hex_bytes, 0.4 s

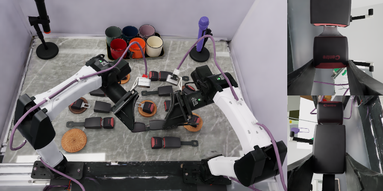R 114 663 277, -92 24 -30, 7 87 48, 49. L 7 674 270, 71 26 -65, -5 -91 -41, 51. Camera 963, 5 87 49, 100 -6 0

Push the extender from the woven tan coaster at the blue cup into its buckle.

8267E98268547FF7A3F268C382A81E75D868943E5E
